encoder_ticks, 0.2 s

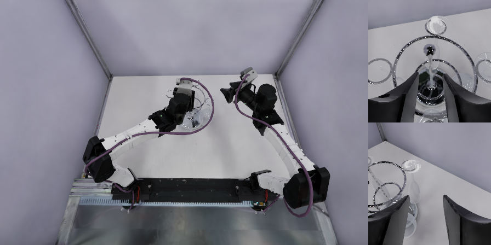R joints 12 66 54 10 -23 -3, 374 -153 322, 80 59 -5, 59 -80 2, 50. L joints -51 84 69 -3 -36 -12, 357 28 272, 94 -22 -26, -22 -97 1, 36. Camera -168 16 962, 49 3 -87, 1 -100 -3
2187,2797,2663,2158,1782,2016,50,1468,3006,2833,2011,1642,1917,36

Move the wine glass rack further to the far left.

2155,2776,2649,2167,1692,2037,50,1488,3027,2847,2055,1664,1937,36
